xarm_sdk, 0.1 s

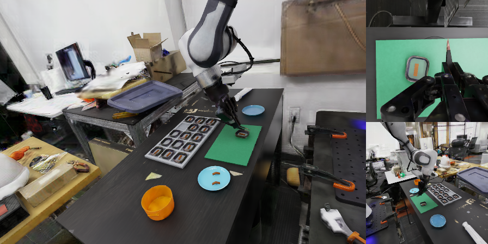R 430 -38 85, -41 4 -91, 2 100 3, 10. Camera 225 530 450, 54 -70 -47, -84 -50 -22
arm.set_servo_cartesian([429.8, -38.0, 85.0, 178.1, -24.1, 179.7])
arm.set_gripper_position(97)

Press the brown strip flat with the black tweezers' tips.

arm.set_servo_cartesian([433.5, -9.4, 65.4, 179.6, -39.2, 179.9])
arm.set_gripper_position(0)
